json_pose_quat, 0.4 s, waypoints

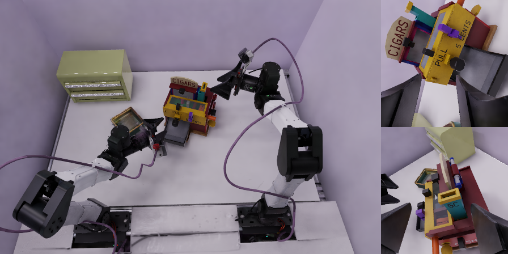R 443 -137 268, 41 91 -4, 86 -40 -32, 86. L 313 72 177, 51 -85 -13, -54 -20 -82, 51. Camera -156 -6 958, 51 -3 -86, -4 -100 1
{"right": {"position": [0.443, -0.137, 0.268], "rotation": [0.465, -0.662, -0.286, -0.514], "gripper": 0.086}, "left": {"position": [0.313, 0.072, 0.177], "rotation": [0.018, 0.406, -0.632, 0.660], "gripper": 0.051}}

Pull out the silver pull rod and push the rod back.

{"right": {"position": [0.428, -0.162, 0.268], "rotation": [0.492, -0.736, -0.111, -0.451], "gripper": 0.087}, "left": {"position": [0.317, 0.070, 0.173], "rotation": [-0.044, 0.481, -0.556, 0.677]}}
